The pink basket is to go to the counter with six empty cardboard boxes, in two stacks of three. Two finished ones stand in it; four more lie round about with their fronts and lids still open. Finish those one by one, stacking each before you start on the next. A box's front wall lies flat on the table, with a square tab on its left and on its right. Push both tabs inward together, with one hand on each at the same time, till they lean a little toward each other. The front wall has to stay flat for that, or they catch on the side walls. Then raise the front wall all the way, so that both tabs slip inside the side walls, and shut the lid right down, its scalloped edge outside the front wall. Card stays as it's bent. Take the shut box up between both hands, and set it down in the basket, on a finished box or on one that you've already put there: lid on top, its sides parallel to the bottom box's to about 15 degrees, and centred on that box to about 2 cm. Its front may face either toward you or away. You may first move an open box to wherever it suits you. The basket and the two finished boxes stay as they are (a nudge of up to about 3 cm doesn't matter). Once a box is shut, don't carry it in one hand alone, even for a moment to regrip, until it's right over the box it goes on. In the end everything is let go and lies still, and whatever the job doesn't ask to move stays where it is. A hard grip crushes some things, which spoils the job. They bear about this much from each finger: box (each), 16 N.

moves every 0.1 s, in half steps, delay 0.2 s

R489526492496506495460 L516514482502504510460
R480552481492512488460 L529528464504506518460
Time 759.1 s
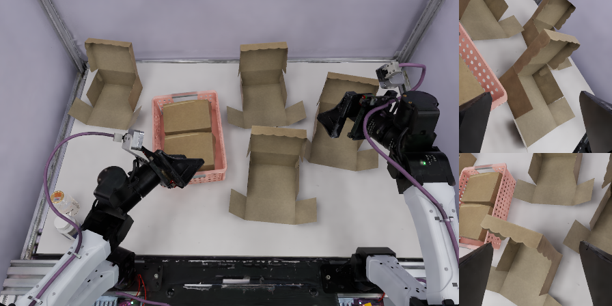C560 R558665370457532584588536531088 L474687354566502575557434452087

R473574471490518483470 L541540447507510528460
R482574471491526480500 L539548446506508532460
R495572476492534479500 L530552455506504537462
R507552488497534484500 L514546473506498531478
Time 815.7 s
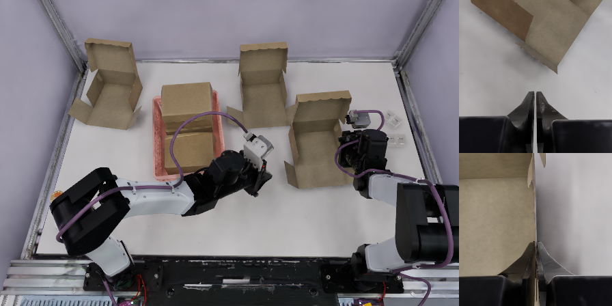C560 R579729384492552585600501509002 L524713355575539553563481425002

R502520499
R502538499
R502536499499500498528
R502516504502500499528
R500496504504500498520
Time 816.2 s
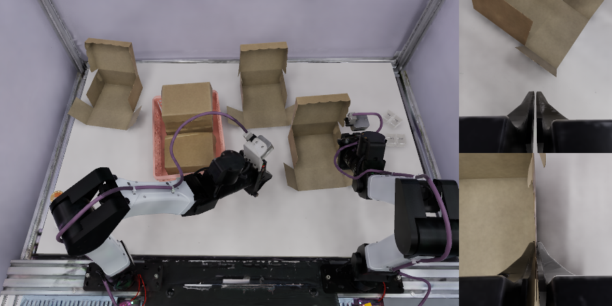C560 R579733384492554584600502509005 L524713355575539553563481425002

R502486508506500499500
R501490506
R501490506
R500492504
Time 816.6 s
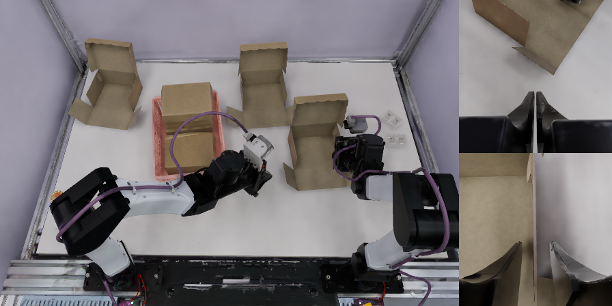C560 R579735383492554584600501509029 L524713355575539553563481425002

R503474488 L504508503
R504456471 L507518506
R506436451500498500522 L511530508
R504432438496498502522 L514540511
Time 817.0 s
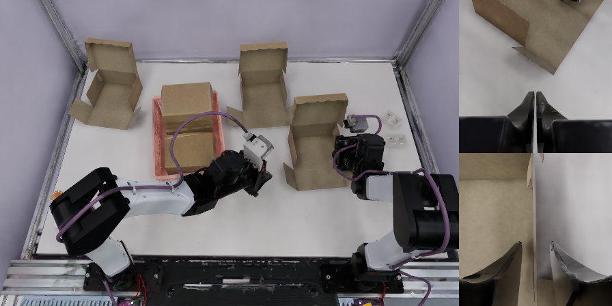C560 R579733384492553585600501509029 L524713355575539553563481425002

R506450429488498503516 L516544510
R524486429475494518500 L518544514
R539508433465492534500 L519544517501498497500
R553524444461490545500 L522546518
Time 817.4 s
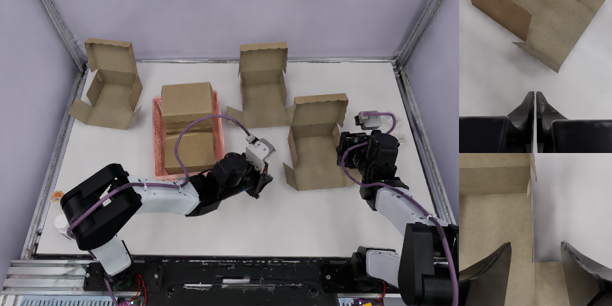C560 R581717378493545589600501507051 L525718356575541553563482425002

R545516454467482551500 L522548518
R510508471479476541500 L521528517504498494500
R499510470484474541500 L523514516506498493500
R493506472488474536500 L524504513506498493500
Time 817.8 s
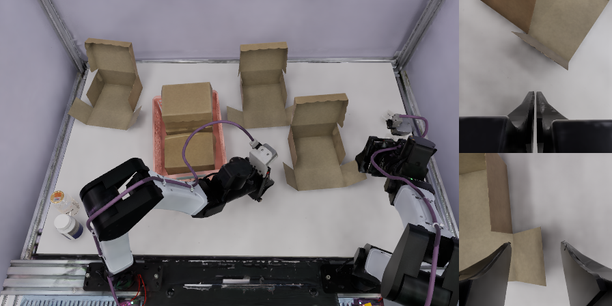C560 R595720371489556582598520499051 L527727357574543552564482425002

R501502475490478536500 L524504513506498493500
R503496483495482527500 L522502514504498494500
R483498488499482521500 L522500514504498494500
R472502493502482514500 L524494513506498493500
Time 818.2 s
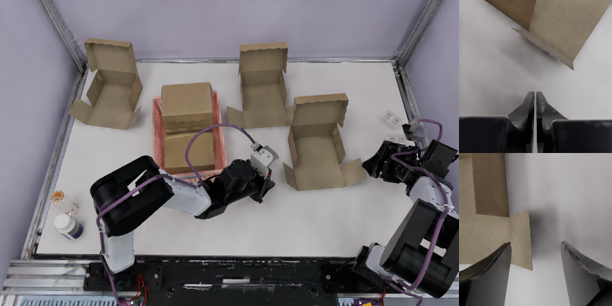C560 R598723367476559577593536501051 L528730357574543552564482425002

R476504496502486513500 L527492514506498493500
R478510495501488511500 L527492514506498493500
R480514494500490509500 L528490513506498493500
R480516494500492509500 L530488512506498493500
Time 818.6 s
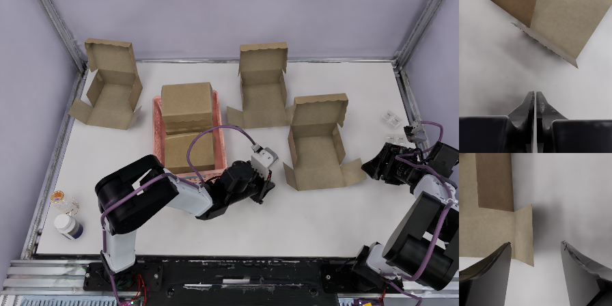C560 R597724366470559575591541504051 L528732357574543552564482425002

R478520491500492509500 L531486514506498493500
R478516491501492511500 L530484512506498493500
R481510493500492509500 L527484514506498493500
R482504495500492509500 L524484513506498493500
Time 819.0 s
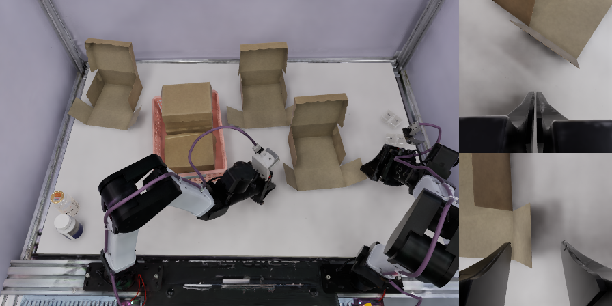C560 R596726366470558575591542504051 L529734357574543552564482425002

R482502495500492509500 L524484513506498493500
R482502495500492509500 L524484513506498493500
R482502495500492509500 L520486510506498493500
R484502494501492506500 L512490506505498496500
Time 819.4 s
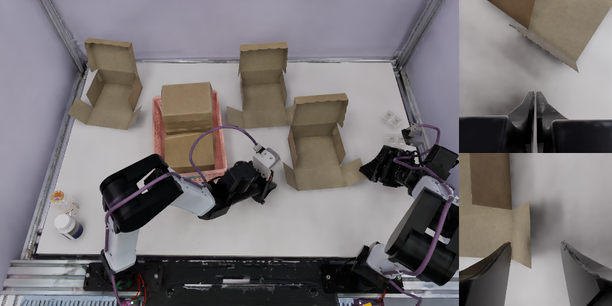C560 R596727366469558575590542505051 L530733358574542552564481425002

R488500494500494504500 L505494502
R491500495
R494502496
R496502497
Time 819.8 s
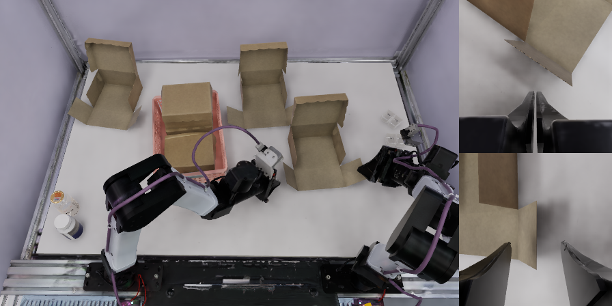C560 R594726366465557575589545508051 L532732359575539554564482425002

R501502497
hold
hold
hold
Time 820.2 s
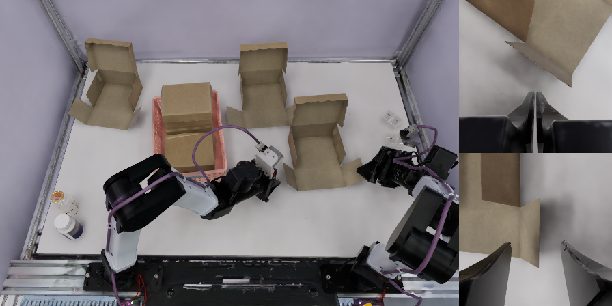C560 R594727365464557574589545508051 L532731359574539554564482425002

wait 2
R494510496501502497500 L511500499
R488520493 L521498499
R478520491503504483466 L534494497498502501500
R474512492503504470466 L540494496
R474492501507506455476 L531498496
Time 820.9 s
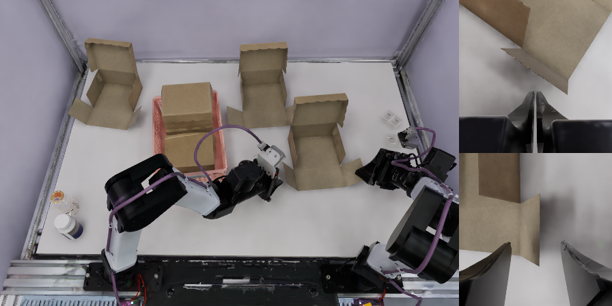C560 R592729363463558573588546508046 L535730359575538554563481425002

R486480509510508447500 L523502498496500506500
R493486508509512445500 L517510499497500508500
R495494504507516444500 L516512501495500509500
R496502502507520444500 L520512500497498508500
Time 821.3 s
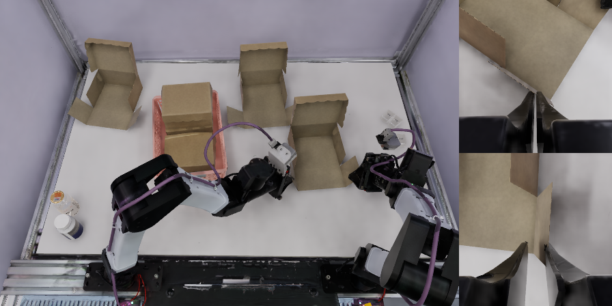C560 R584728362470561573595528515018 L541727359577536553562481424002

R500502500508520443500 L520512500496498506500
R505502502510522442500 L521512499496498506500
R509500505513524443500 L520512500496500506500
R511500508515526442500 L521510501496498506500
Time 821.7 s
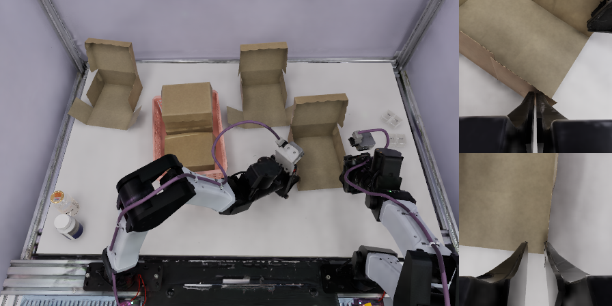C560 R577729361484565574598502520018 L546726359576536553562481424002

R511500510517526443500 L521508501496498506500
R523496511516528459500 L513510498496498506500
R533488513517528474500 L502514499496500506500
R539480512516528488500 L471504498496504506500
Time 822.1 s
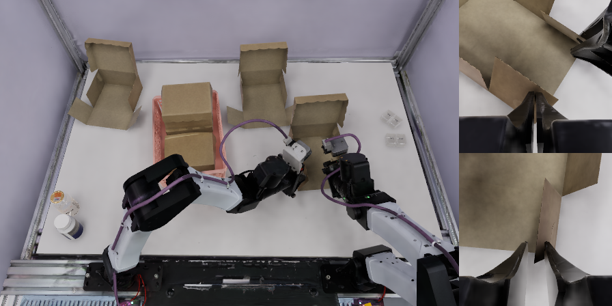C560 R572732360499566575594475523018 L551726360576536553562481424002

R531478514517522494500 L450492502498508505500
R526482512514518498500 L433474518499518503540
R525482510513516500500 L424454531502524499540
R524484509512514501500 L431434541505528496540
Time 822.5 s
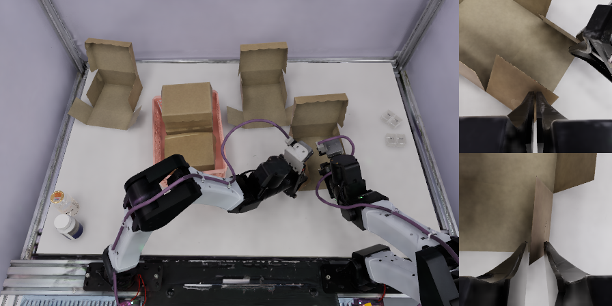C560 R574732360508565576593467518018 L549726360577538552561480424008

R519486507509510500500 L445434544506534495527
R511492504506506499500 L458448538505540497522
R508496503504506498500 L466460536504542498510
R507498501 L478452543505542496500
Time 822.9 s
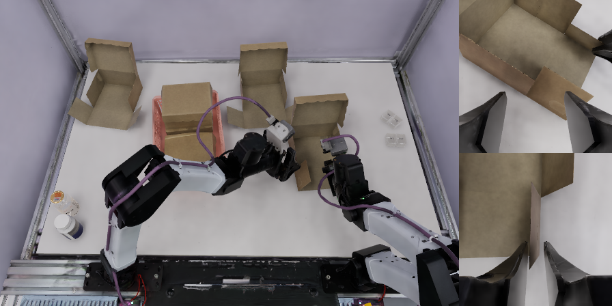C560 R576730362511562578593467513018 L540718371581534548556479420062

R507498501 L485446553506542493500
R504498500 L488458550506542495500
L491478551503542496500
L490494549501542497500
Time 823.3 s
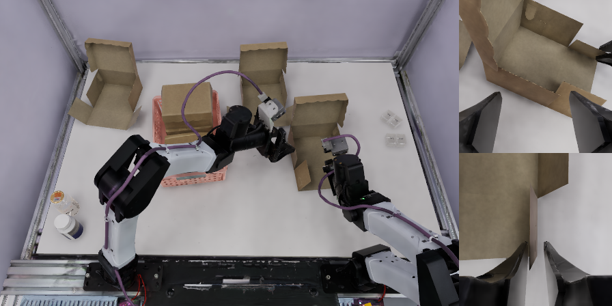C560 R577730362513561579593466511018 L537708382589528537543479412067

L491496546499542498500
L503492543500542496500
L513492532502540495500
L519494522502538495500
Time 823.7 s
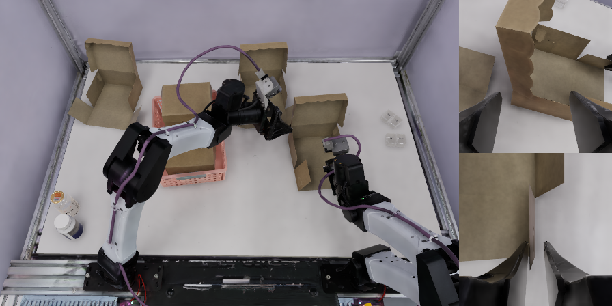C560 R577729362514560579593466510018 L537704394594523525530481407067

L515504513498534496500
L515510499496526500500
L514512491495518503500
L511514486495512504500
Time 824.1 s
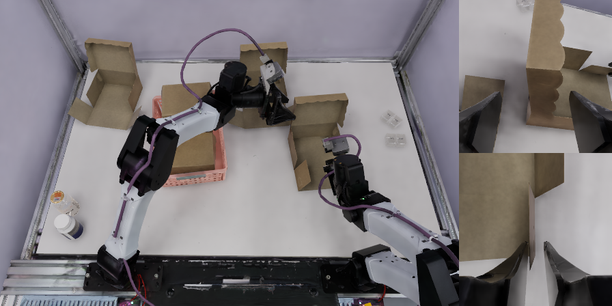C560 R577729362514560579593466509018 L541700401598517513516482403067

L510512489495510504500
L513514490497510504500
L516516488497510504500
L517518485495508504500
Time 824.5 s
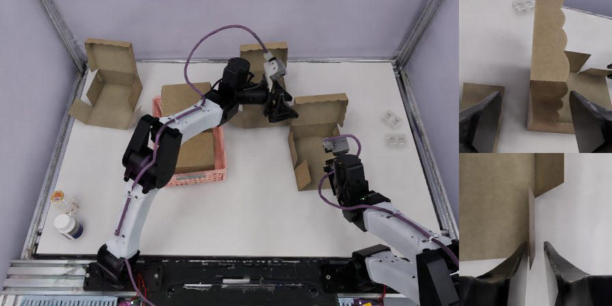C560 R577729362514560579593466509018 L543700403598517510514482403067

L513516485495508504500
L507514486495506504500
L499512489495506504500
L498514490495506504500
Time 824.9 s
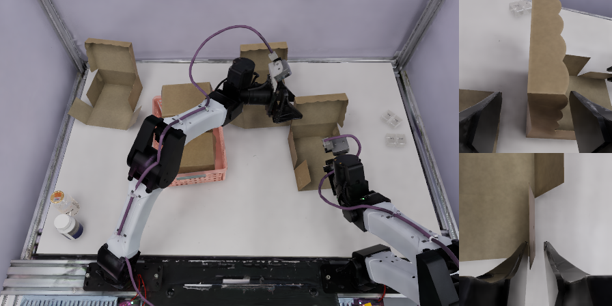C560 R577729362514560579593466509018 L546701402598517509512482402067

L496514491495504504500
L496514491497504504500
L496514491497504504500
L497510493
